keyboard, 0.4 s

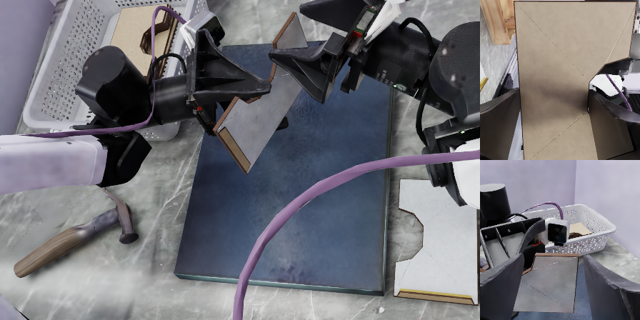R -73 439 393, -81 -27 52, 54 0 84, 62. L -124 510 357, 100 -1 4, -1 -100 4, 67. Camera 717, -26 84 47, 95 30 0

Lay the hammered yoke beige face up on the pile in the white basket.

R> d22 f23 s17 k4 q3 l11 L> a32 f5 w27 i2 q1 j7 x41
